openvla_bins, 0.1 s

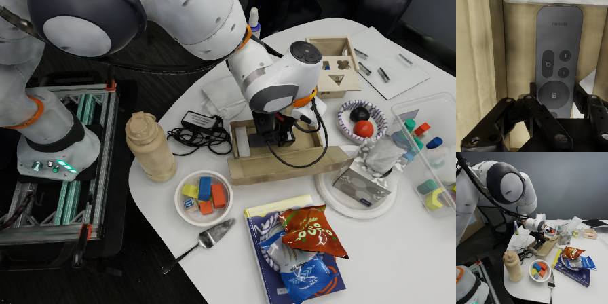R 160 -48 903, 0 46 89, -15 -88 45, 48. Camera 804, 0 -45 -89

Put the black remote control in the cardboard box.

128 128 128 128 128 128 24
